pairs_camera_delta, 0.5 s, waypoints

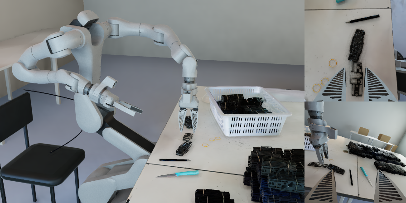R -71 50 1648, 89 43 -18, -22 5 -98, 119. L 181 143 1812, -2 99 14, -97 -5 22, 55. Camera 824, 0 -94 -34

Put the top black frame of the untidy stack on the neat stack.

R: grip=-1 | L: position x=+12 y=-13 z=+29 rotation rx=+0.7 ry=-5.2 rz=-0.3 grip=+2
